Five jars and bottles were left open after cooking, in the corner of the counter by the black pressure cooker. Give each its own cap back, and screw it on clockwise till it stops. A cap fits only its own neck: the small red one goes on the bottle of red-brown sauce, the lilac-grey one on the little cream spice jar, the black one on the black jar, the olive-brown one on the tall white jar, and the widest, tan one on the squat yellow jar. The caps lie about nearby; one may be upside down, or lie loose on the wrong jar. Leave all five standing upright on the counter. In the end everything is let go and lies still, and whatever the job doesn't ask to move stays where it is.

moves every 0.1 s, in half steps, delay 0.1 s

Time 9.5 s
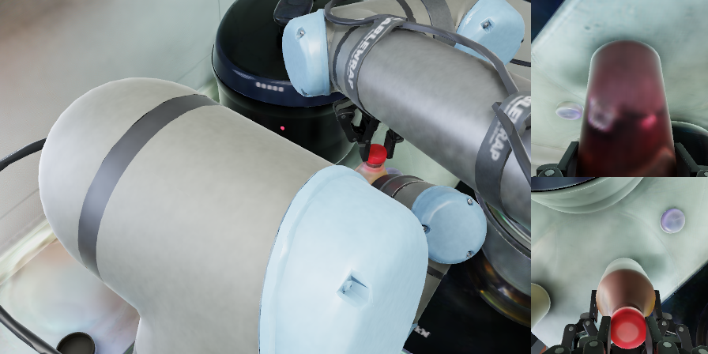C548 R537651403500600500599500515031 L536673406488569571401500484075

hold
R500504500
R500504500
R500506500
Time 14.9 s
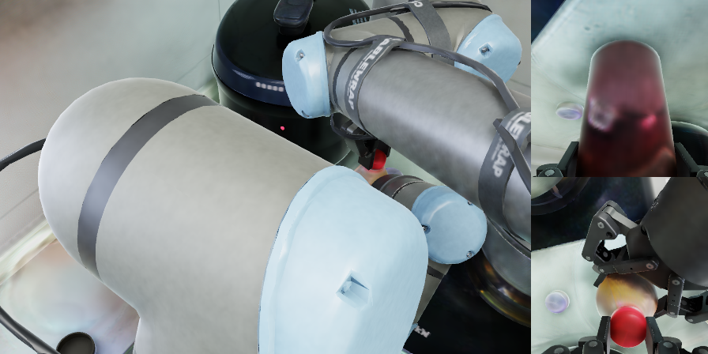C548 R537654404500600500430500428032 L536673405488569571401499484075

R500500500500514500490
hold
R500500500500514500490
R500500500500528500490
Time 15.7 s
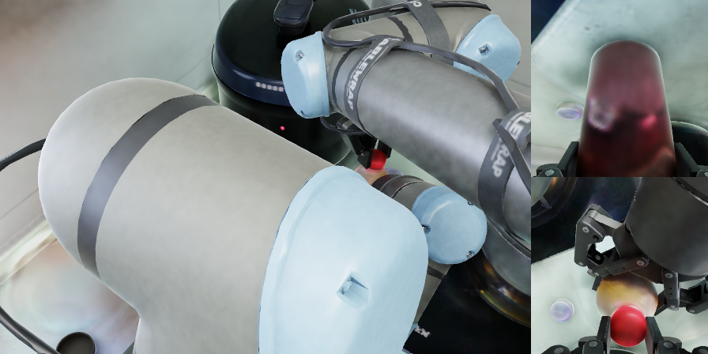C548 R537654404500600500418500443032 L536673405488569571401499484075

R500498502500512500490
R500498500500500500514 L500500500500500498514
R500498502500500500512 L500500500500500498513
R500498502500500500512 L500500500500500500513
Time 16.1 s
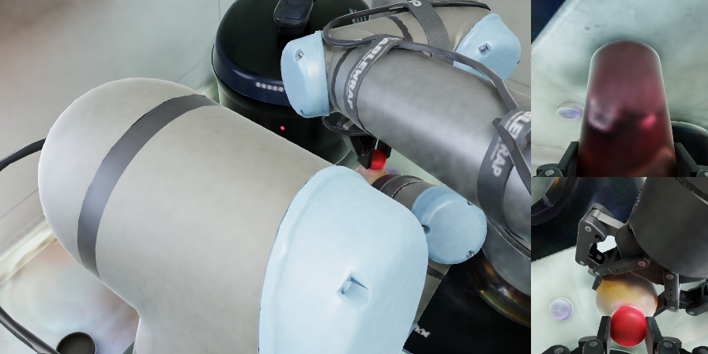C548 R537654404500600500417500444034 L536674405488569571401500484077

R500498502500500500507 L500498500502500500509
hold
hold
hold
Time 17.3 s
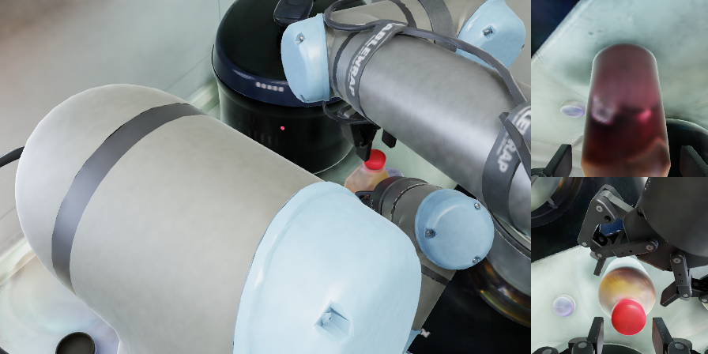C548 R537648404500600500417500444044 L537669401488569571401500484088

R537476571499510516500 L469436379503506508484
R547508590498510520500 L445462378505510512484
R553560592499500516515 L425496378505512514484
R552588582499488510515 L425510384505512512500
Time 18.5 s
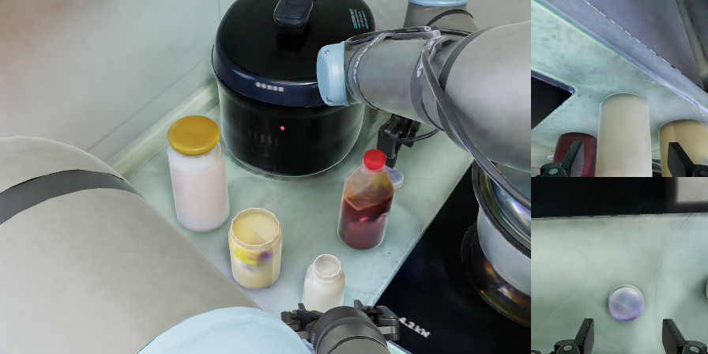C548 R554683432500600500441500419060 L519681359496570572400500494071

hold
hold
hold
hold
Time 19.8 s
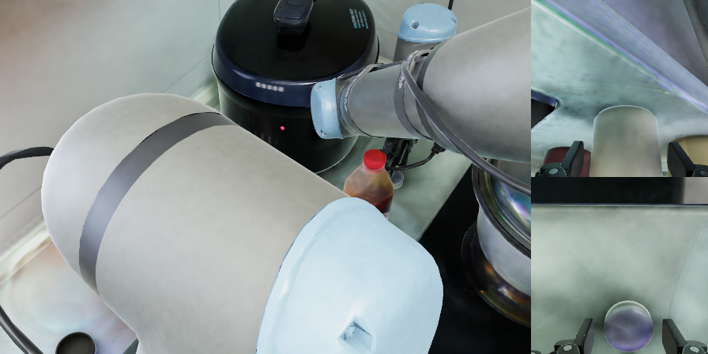C548 R554695432500600500442500419060 L519689368495569572400500493071

R500504498500502500460 L500504502500500500460
R500502498500502500460 L500502502500500500460
R500500500500502500460 L500502500498500500460
R500500500500500500460 L500502500498500502460
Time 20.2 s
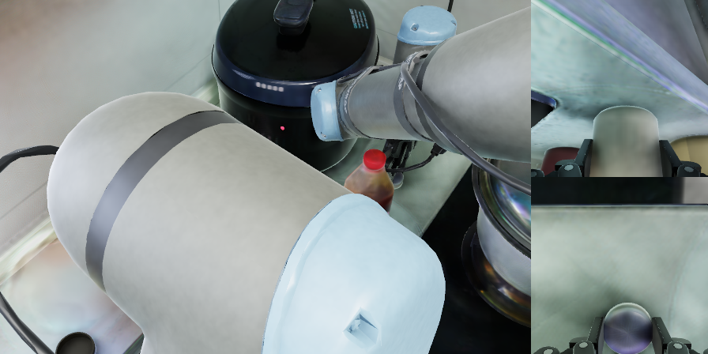C548 R554696432500600500441500419043 L519689368495569572400500493056

R500500500500500500460 L500502500498500502460
hold
hold
hold
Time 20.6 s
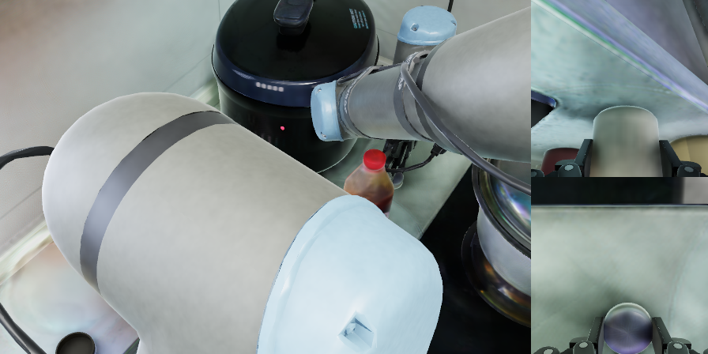C548 R554696432500600500441500419043 L519689369494569572400500492056

R502472500
R502442500
R507396484489502507490
R514374469481504515490
R519368439481498535490
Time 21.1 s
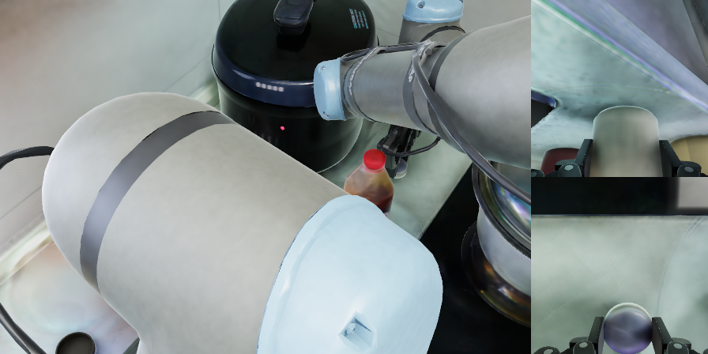C548 R555684430498600496441495420043 L519689369494569572400500492056

R520378419488490547490
R512396395509474547490
R503408384523464536490
R484432372545440513490
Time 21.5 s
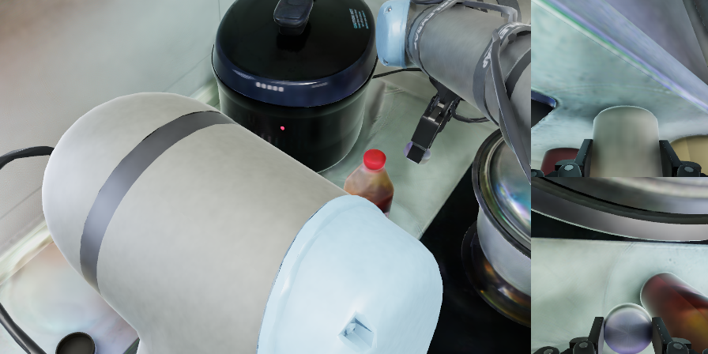C548 R557663415474596490452478415043 L519689369494569572400500492056

R472444371556422496490
R445466376557402484490
R430478384550394482490
R413494401538388481490
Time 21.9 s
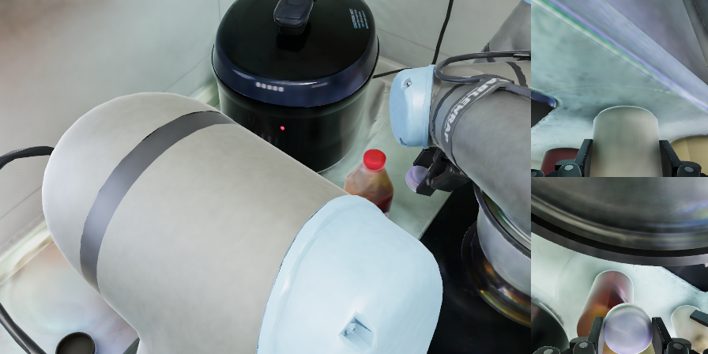C548 R551654392475596508501509400043 L519689369494569572400500492056

R406498413532386480490
R403504427520384477490
R403508429512384473490
R412512437502390470490
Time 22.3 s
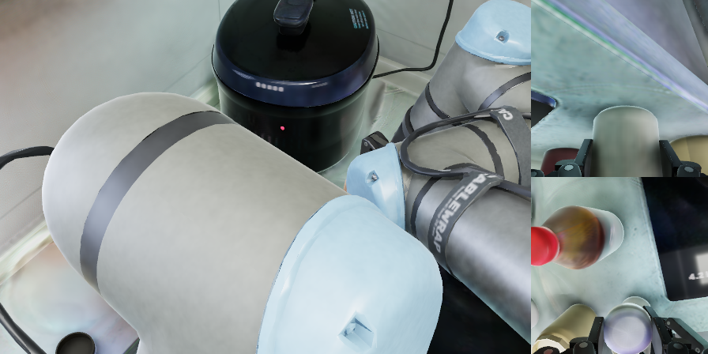C548 R534654376481598509568520430043 L519689369494569572400500492056

R420512442498398468490
R443508458496422472490
R456508469496442478490
R481504487497472490490
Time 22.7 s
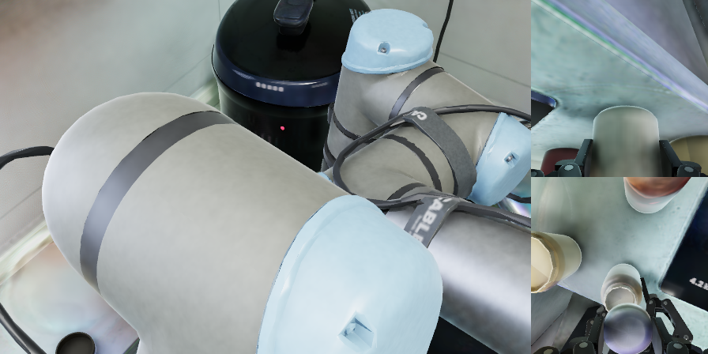C548 R520656366497600501598503481043 L519689369494569572400500492056

R490502493498488496490
hold
hold
hold
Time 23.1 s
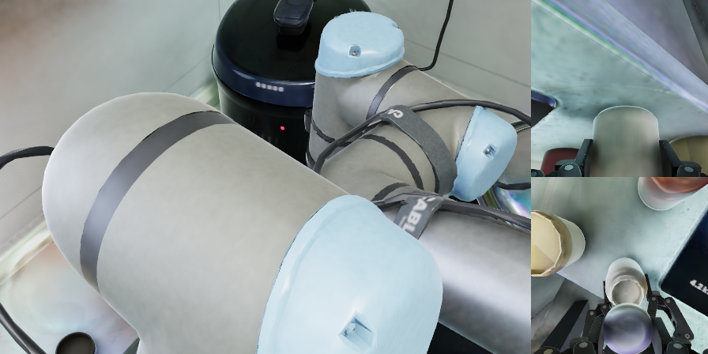C548 R519657365500600500599500490043 L519689369494569572400500492056

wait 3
R501520510
R503540518
R504552522
R505550516
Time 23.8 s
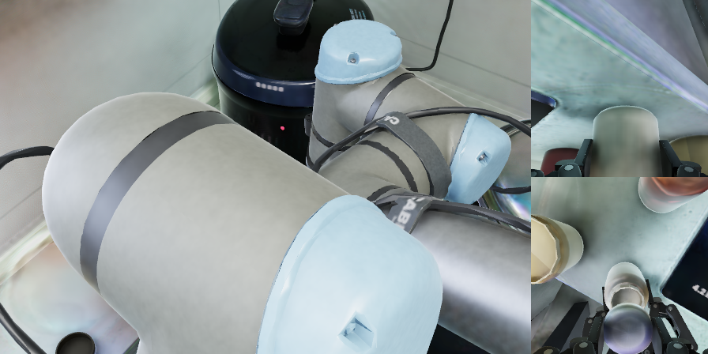C548 R519661367500600500599500490043 L519689369494569572400500492056

R501536508
R500528504
R500512502
R500506500
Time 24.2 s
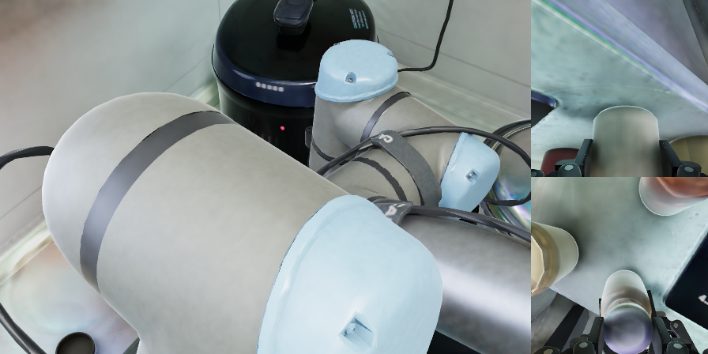C548 R519667369500600500599500490043 L519689369494569572400500492056

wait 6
R500504500
R498504500
R498506502
R498506502
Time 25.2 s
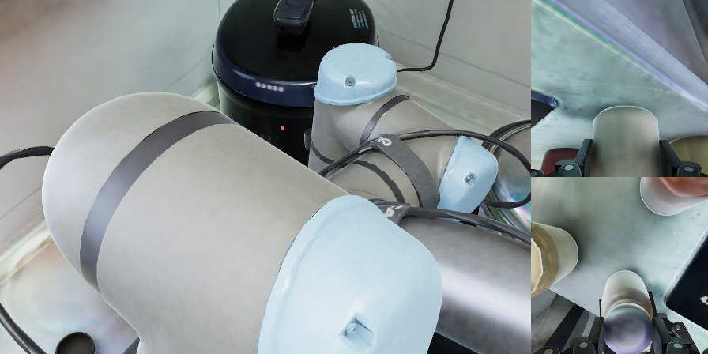C548 R519668369500600500599500490043 L519689369494569572400500492056

R498506502
hold
R500504500
R500504500
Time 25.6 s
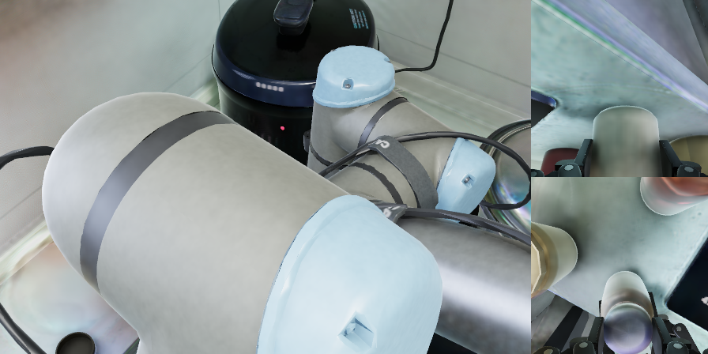C548 R519669369500600500599500490043 L519689369494569572400500492056

R498504500
R498504502
R498506502
R498504502
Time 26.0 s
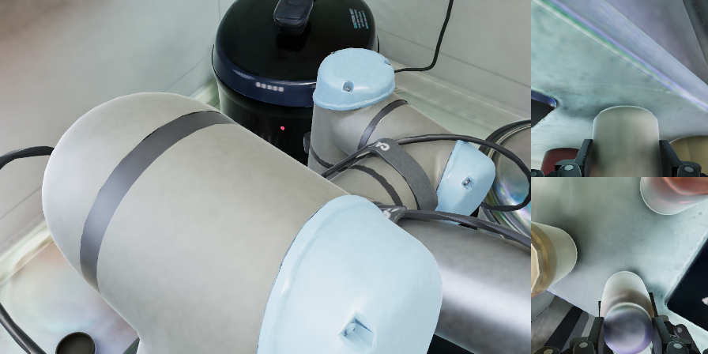C548 R519669369500600500599500490043 L519689369494569572400500492056

R498504502
R500500500
hold
R502498498
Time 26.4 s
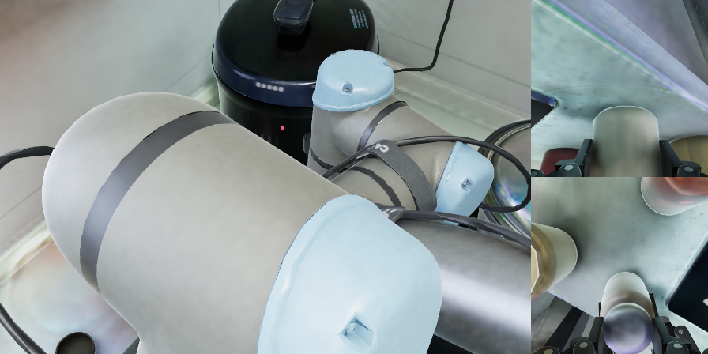C548 R519670369500600500599500490043 L519689369494569572400500492056

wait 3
R500500500500516500490
R500502500500530500490
R500502500500542500490
R500504500500540500490
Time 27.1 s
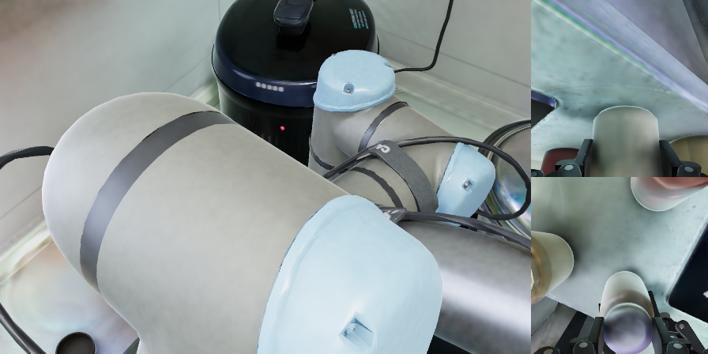C548 R519670368500600500598500478043 L519689369494569572400500492056

R500502500500542500490
R500502500500540500490
R502502500500542500490
R500506502500560500490
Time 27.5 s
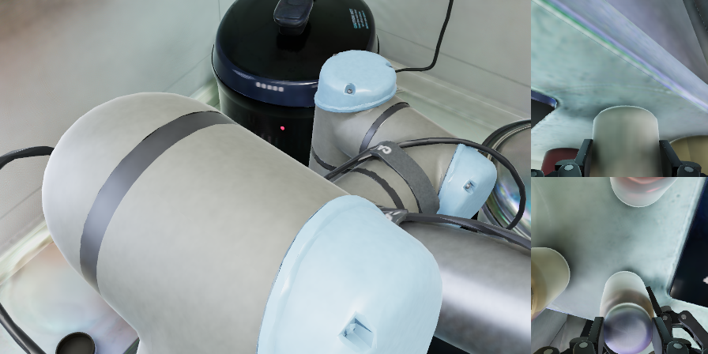C548 R519670368500600500591500458043 L519689369495569572400500493056

R500504500500542500490
R500502498500542500490
R500502498500542500490
R500504502500560500490
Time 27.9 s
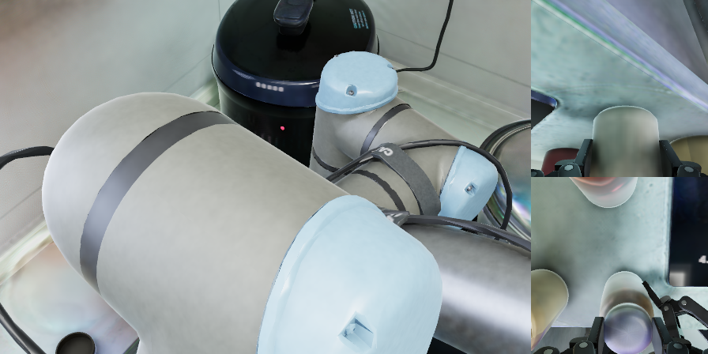C548 R519670368500600500576500435043 L519689369495569572400500493057

R500502500498540500490
R498504502500564500490
R500502498500542500490
R500504500500554500490
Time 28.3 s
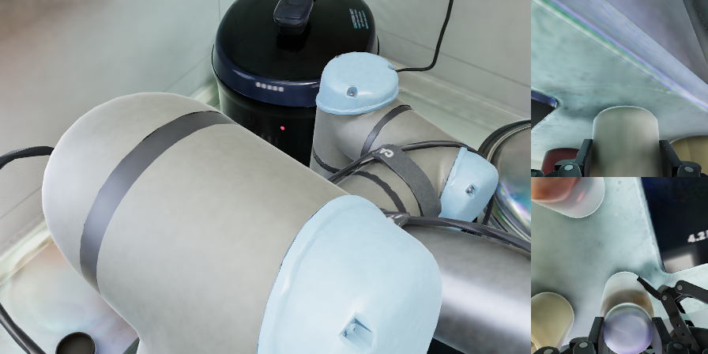C548 R519670368500600500560500420043 L519689369495569572400500493057

R498506502500566500490
R500504500500540500490
R500502500500542500490
R500500498500540500490
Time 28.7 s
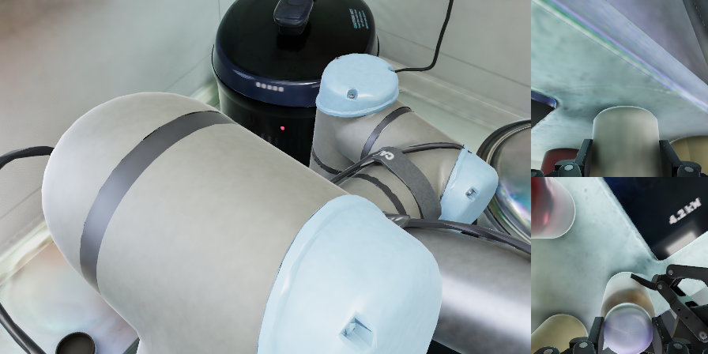C548 R519670369500600500530500405043 L519689369494570572400500493056

R500500498500540500490
R500500498500540500490
R500500500500558500490
R500500500500500500490
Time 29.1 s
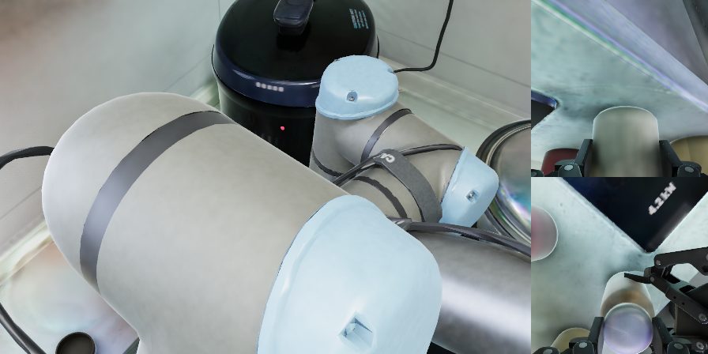C548 R519670368500600500505500400043 L519689369494570572400500493057

R500500500500500500490
R500498500
R500498500500512500490
hold
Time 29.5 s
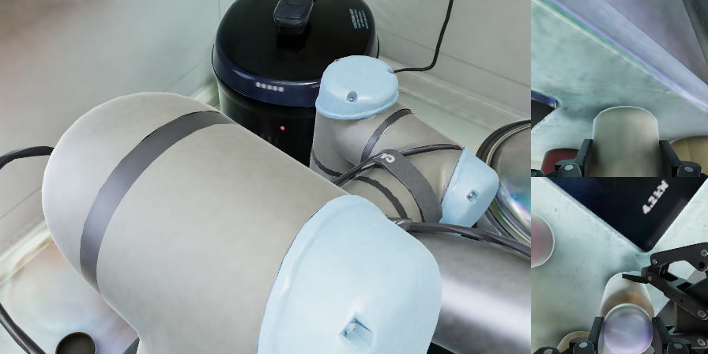C548 R519670368500600500501500400043 L519689369494570572400500493056

R498498500500514500490
R498498500500528500490
R498498500500542500490
R500500500500500500490
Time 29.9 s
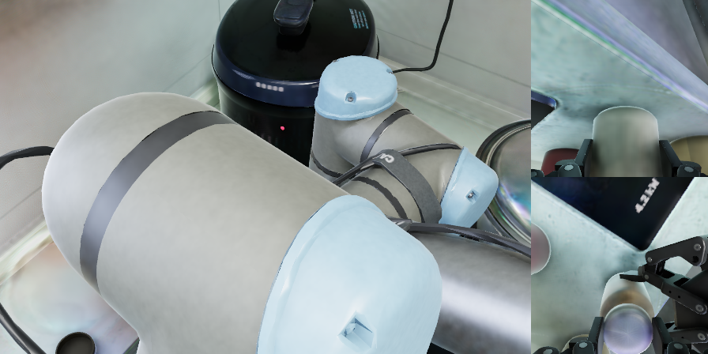C548 R519670368501600500490500400043 L519689369494570572400500493056

R500500500500500500490
R500500500500494500490
R500500500500512500490
R500500500500500500514 L500502498500500500515
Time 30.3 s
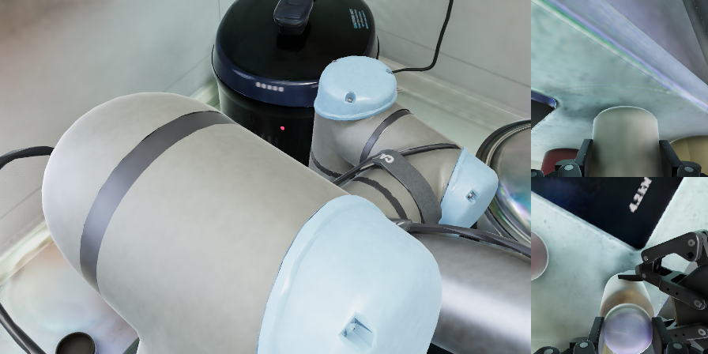C548 R519670368501600500487500401042 L519689369494570572400500493056

R500498500500500500512 L500502498500500500515
R500498500500500500512 L500500498500500500515
R500498500500500500506 L500500498500500500511
hold
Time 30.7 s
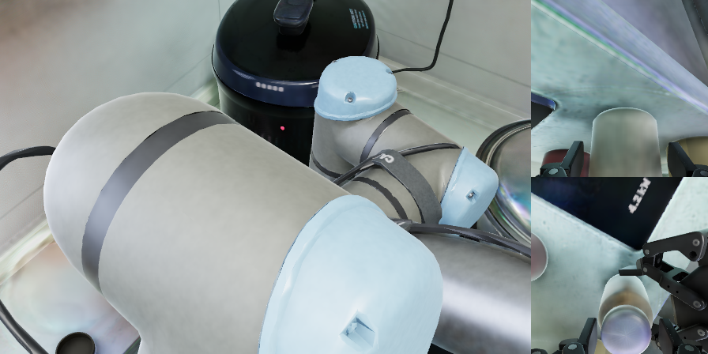C548 R520670368501600500487500401054 L519689368494570572400499493071

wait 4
R498474502 L502480480
R498448502 L503460460
R482420521500480500500 L487436427495496492500
R467412538500464500500 L471428412487490483500
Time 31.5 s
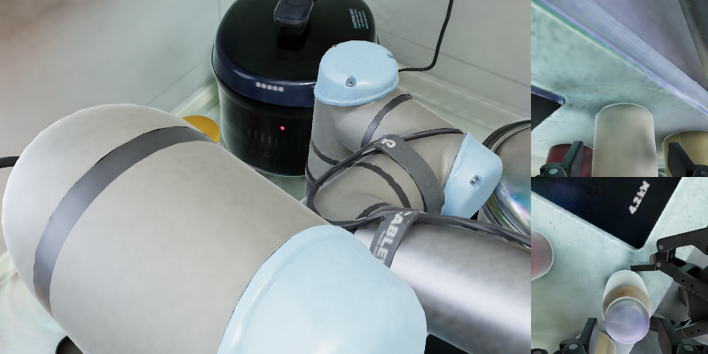C548 R519664369501600500488500401054 L519685363494570571400500492072

R437420565500436502500 L424454418473464460516
R420436578498422502500 L392484440462442445516
R414458582498416502534 L377518479459416435515
R420466576500424502534 L392522500461410437500
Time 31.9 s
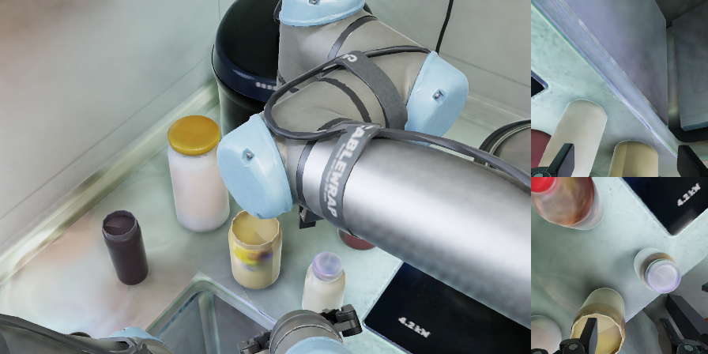C548 R508650380500600500527500404055 L504678350498582557408521466086

R427476569500434502532 L408530523462402439500
R429480565500436502520 L416528530464402439500
R431484561500438502508 L429528543467402435500
R433486561502438502500 L434524551471404434500
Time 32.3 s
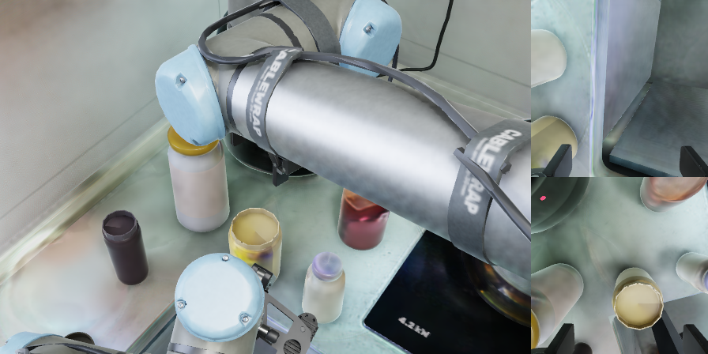C548 R493644394498600500569501428087 L486684355507594534466534412087

R431488563500436500500 L455522567474414424500
R429492565500434500500 L470520578478424416500
R431496561500438498500 L497514588487446409500
R438498555500444498500 L514508585495462409500
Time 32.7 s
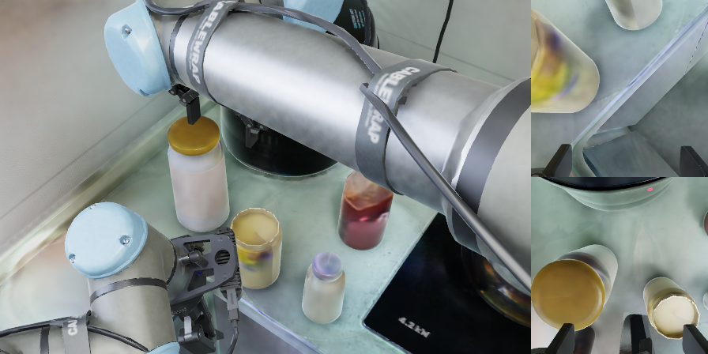C548 R482642405498600500590502456087 L480688366534589530522523405087

R451500544500454498500 L531502571502478414500
R459500537500460498500 L536496557506482416500
R472502524500474498500 L529492538509486434500
R481502519500482496500 L520492528508488448500
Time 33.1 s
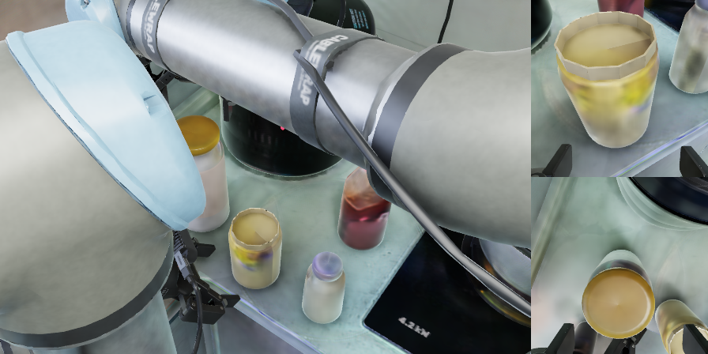C548 R472641413499600500599501486087 L486688379573555540546503411087

R491504509500492498500 L509496513504494476500
R496504504 L504498506501498490500
hold
hold
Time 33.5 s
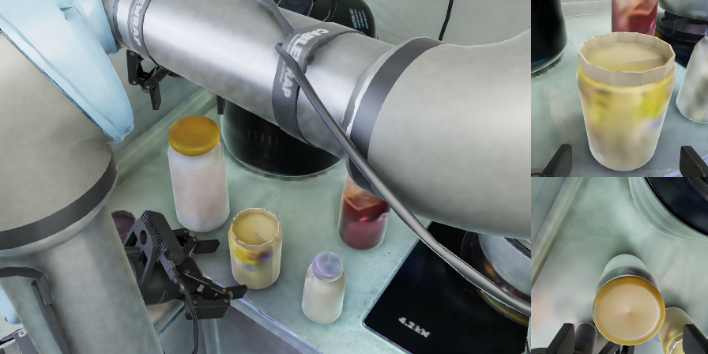C548 R471642414500600500599500489087 L487687381577547543548500412087

hold
hold
R500520498
R502536498
R502552498500498500500
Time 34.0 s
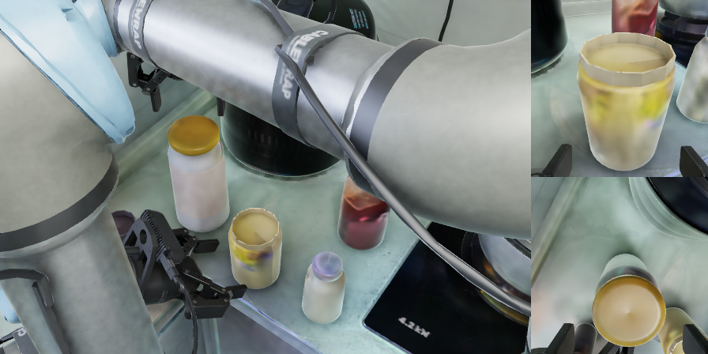C548 R471643414500600500599500489087 L487687381577547543548500412087

R502554500
R502546500
R502536500
R502522500
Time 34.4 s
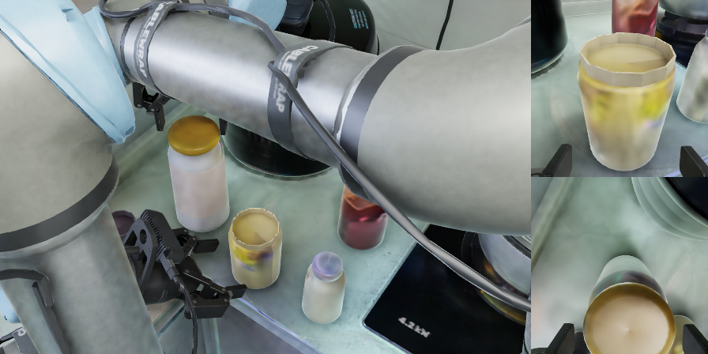C548 R471652414500600500600500490087 L487687381577547543548500412087

R500516500
R500506500498500500460
R500504500498502500460
R502502500500502500460
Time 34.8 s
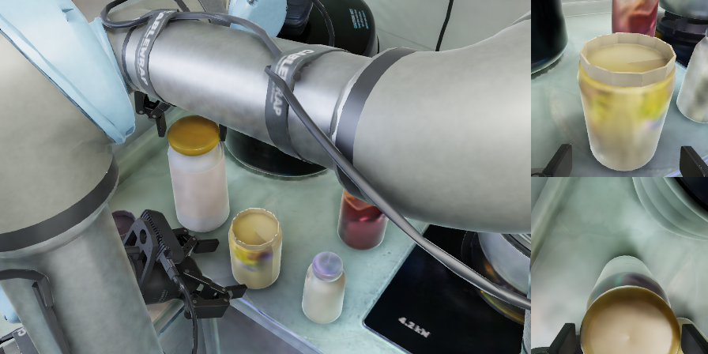C548 R471654414500600500600500490081 L487687381577547543548500412087

R502502502500502500460
R502502500500500500460
R502502500500500498460
hold
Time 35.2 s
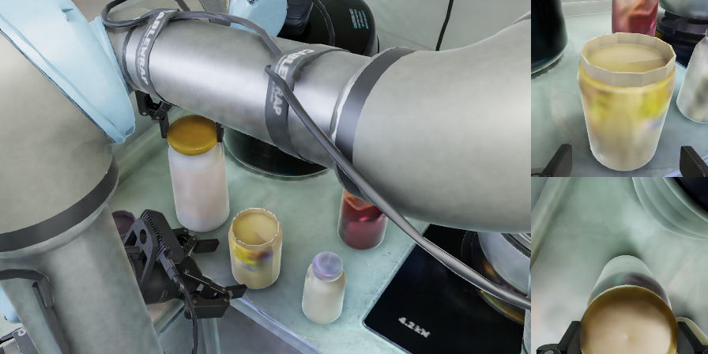C548 R471654414500600500599500490077 L487687381577547543548500412087

hold
hold
hold
R502482500 L492500501506506521500
R500460500 L486498501511512541500
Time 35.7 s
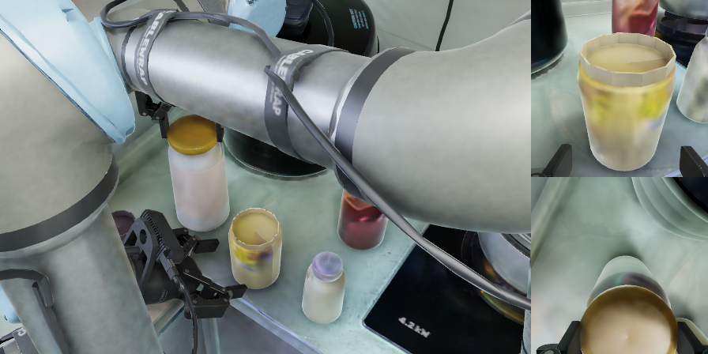C548 R471654414500600500599500490077 L487687381577548542548501412087

R508436495498494502490 L470490504520516576500
R517428491498488504490 L460486505523516594500
R550444472497462512490 L452480504527516596500
R575462460497442518490 L454480503522516586500
